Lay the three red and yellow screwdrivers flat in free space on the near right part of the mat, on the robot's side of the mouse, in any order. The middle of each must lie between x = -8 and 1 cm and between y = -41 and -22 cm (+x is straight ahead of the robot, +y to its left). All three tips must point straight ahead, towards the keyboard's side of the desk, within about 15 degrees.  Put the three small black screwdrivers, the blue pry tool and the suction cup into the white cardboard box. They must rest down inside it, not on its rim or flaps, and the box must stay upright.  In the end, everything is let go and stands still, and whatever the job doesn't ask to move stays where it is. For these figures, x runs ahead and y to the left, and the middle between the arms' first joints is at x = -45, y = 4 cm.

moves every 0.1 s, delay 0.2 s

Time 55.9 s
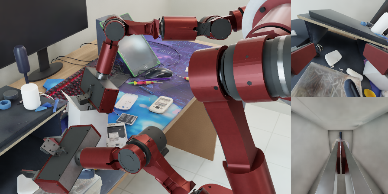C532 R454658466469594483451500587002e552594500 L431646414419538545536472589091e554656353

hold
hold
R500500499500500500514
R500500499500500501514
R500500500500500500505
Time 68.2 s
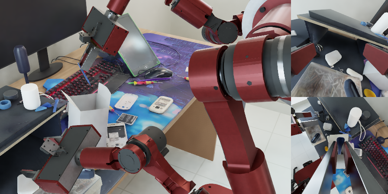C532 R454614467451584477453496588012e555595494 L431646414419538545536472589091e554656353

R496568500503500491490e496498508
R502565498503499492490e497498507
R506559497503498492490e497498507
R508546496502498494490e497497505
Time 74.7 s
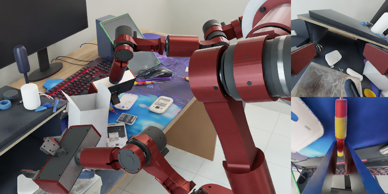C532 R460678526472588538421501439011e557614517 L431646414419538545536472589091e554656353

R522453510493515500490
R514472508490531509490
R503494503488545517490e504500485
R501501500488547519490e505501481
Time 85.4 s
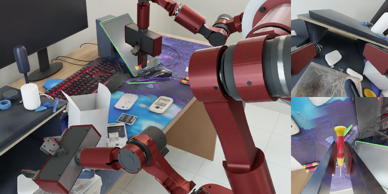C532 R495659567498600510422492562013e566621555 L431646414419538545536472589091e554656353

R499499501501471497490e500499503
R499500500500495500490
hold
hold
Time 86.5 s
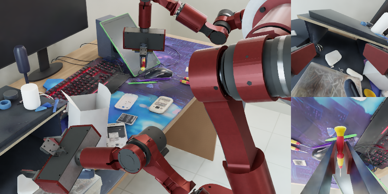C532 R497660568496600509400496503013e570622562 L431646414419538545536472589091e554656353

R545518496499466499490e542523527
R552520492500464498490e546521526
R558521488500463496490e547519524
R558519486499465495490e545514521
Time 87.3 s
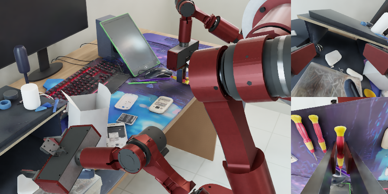C532 R536674560498600501442499419013e602636580 L431646414419538545536472589091e554656353

R502501500
hold
hold
hold
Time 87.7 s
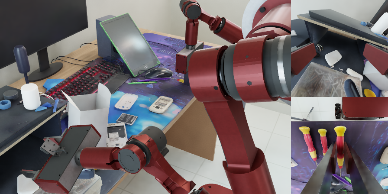C532 R541675559500600500449500414013e606637582 L431646414419538545536472589091e554656353

R500506500
R501512500
R501510500
R500508500
R500509500
R500506500500500500514
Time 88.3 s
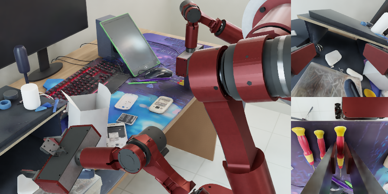C532 R541678558500600500449500414013e608638581 L431646414419538545536472589091e554656353

R500502501500500500511
hold
hold
hold
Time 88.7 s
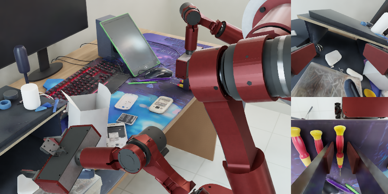C532 R541680559500600500449500414025e608638581 L431646414419538545536472589091e554656353

hold
R500480500
R500460500
R504452499502500507500
R509451497504500514500
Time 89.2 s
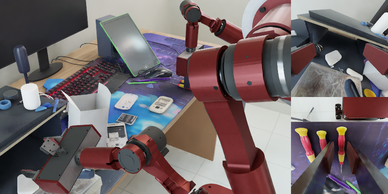C532 R542675559501600500449500414024e607637582 L431646414419538545536472589091e554656353

R520456494505500517500
R528461492505500518500
R518480496503500510500
R504495499
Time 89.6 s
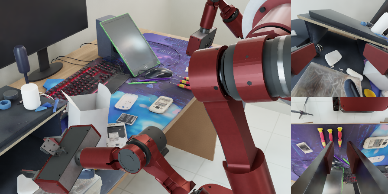C532 R547655557479598506450494414024e608636584 L431646414419538545536472589091e554656353

R500500500
hold
hold
hold
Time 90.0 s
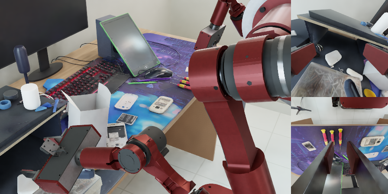C532 R550652556474596507450493414024e611636585 L431646414419538545536472589091e554656353

hold
hold
hold
hold
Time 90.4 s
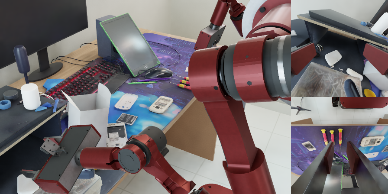C532 R550652556474596507450493414024e611636585 L431646414419538545536472589091e554656353

hold
hold
hold
hold
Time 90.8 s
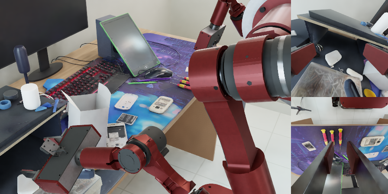C532 R550652556474596507450493414024e611636585 L431646414419538545536472589091e554656353

done
